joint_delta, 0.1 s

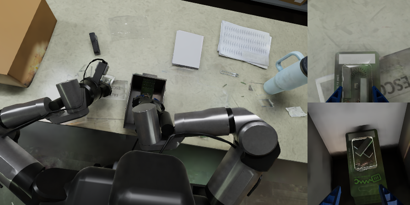R joints -125 -46 88 -124 100 -80 27, 373 -9 120, 55 0 -83, 9 99 6, 44. L joints -47 72 -35 -131 -126 -76 -144, 430 204 35, 58 -10 -81, -20 -98 -2, 32. Camera 144 16 846, 28 -6 -96, 15 -98 11

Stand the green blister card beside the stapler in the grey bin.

R506414450491428481590503 L422512511493566455586489
